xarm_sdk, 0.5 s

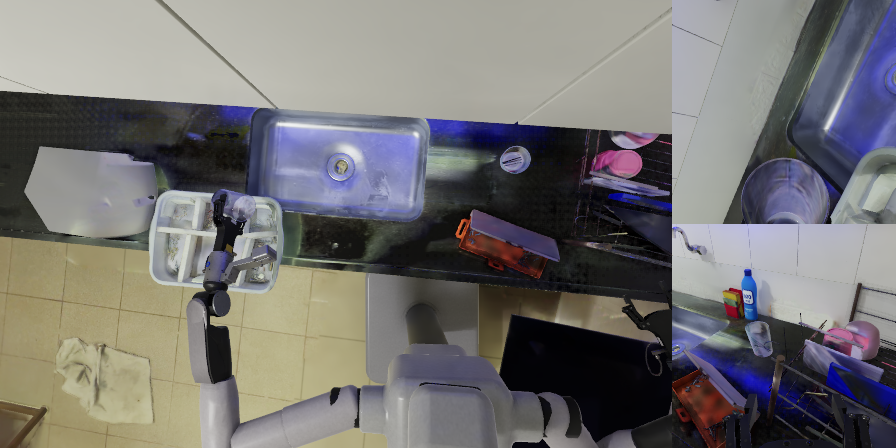R 260 -427 387, 89 37 -26, 39 -92 0, 70. L 458 524 321, 87 -2 -49, -47 -35 -81, 65. Camera 436 117 1442, -2 12 -99, -1 -99 -12
right.set_servo_cartesian([259.6, -426.8, 387.3, -179.8, -75.1, 22.5])
right.set_gripper_position(850)
left.set_servo_cartesian([457.8, 523.8, 321.4, -121.3, -18.2, -80.5])
left.set_gripper_position(782)

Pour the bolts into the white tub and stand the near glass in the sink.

left.set_servo_cartesian([558.2, 431.9, 306.2, -139.1, -45.3, -41.4])
left.set_gripper_position(279)
